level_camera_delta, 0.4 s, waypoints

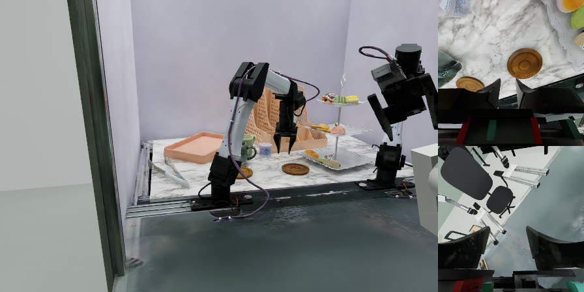R 449 181 699, -40 34 -85, -73 45 52, 88. L 264 396 1184, 6 98 19, 96 -1 -29, 36. Camera 478, 0 30 95, 100 0 0

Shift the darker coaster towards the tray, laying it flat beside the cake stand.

R500500500500500500500 L502552503500500500499
